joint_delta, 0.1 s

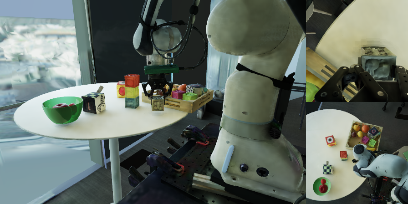R joints -22 11 -3 -146 1 155 24, 407 -194 52, -3 0 -100, 74 67 -2, 49. Camera -82 476 325, 58 -75 -31, -79 -61 0

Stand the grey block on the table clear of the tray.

R493491507488512518489459
